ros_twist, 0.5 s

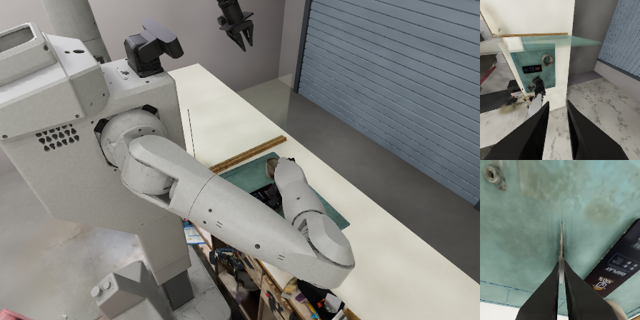R 435 -211 270, -1 0 -100, -36 93 1, 8. L 479 92 801, 33 -24 -91, 94 -1 34, 29. Camera -111 -728 1214, 41 60 -68, 82 -57 0

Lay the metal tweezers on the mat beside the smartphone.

right_twist: {linear: {x: -0.009, y: 0.108, z: 0.060}, angular: {x: 0.01, y: 0.00, z: -0.26}}
right_gripper: {position: 0.000}
left_twist: {linear: {x: 0.000, y: 0.000, z: 0.000}, angular: {x: 0.00, y: 0.00, z: 0.00}}
left_gripper: {position: 0.030}
